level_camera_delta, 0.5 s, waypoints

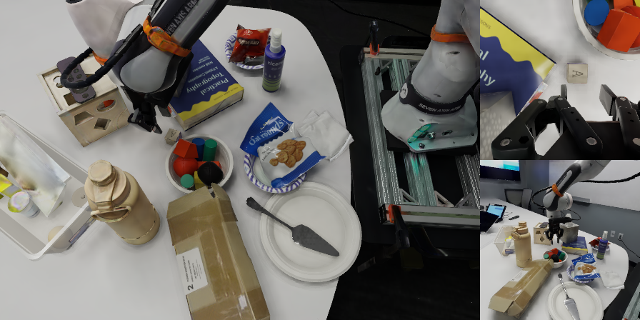R -181 694 459, 16 99 -5, -33 0 -95, 46. Camera 776, 0 89 46, 100 -1 0

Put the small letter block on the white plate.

R511559498500499499499
